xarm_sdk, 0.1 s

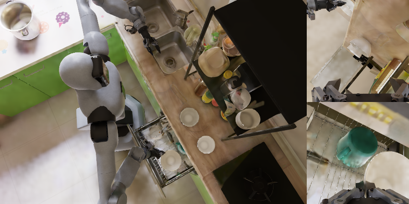R 304 -349 286, 63 -6 -77, 48 -75 45, 4. L 335 285 568, 37 -91 -21, 63 41 -65, 85. Camera 222 -351 1873, 3 23 -97, 99 -14 0
right.set_servo_cartesian([304.1, -348.9, 286.0, 149.5, -26.5, 47.5])
right.set_gripper_position(35)
left.set_servo_cartesian([334.8, 285.1, 567.8, -107.6, 46.6, -170.7])
left.set_gripper_position(808)

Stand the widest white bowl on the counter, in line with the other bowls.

right.set_servo_cartesian([286.2, -339.8, 320.0, 149.5, -26.5, 56.9])
right.set_gripper_position(0)
left.set_servo_cartesian([335.0, 285.1, 568.0, -107.6, 46.7, -170.7])
left.set_gripper_position(815)
